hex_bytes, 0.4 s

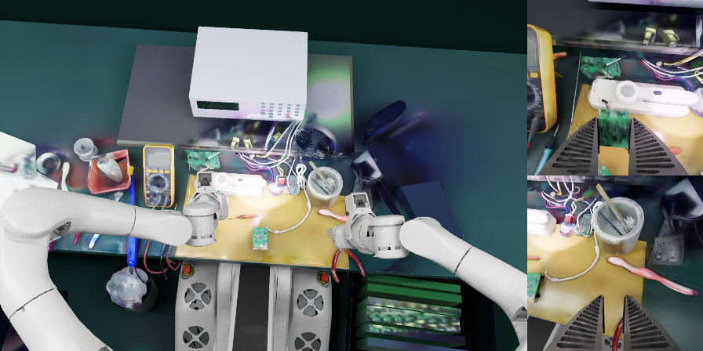R 219 1219 370, -15 94 30, 99 12 13, 29. L -124 1236 474, -1 86 50, 100 0 3, 46. Camera 1316, 2 92 40, 100 -2 0

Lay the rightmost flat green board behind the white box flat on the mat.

6E78007FD7556EA91DBF85F393B71F82E7F67BFB6E
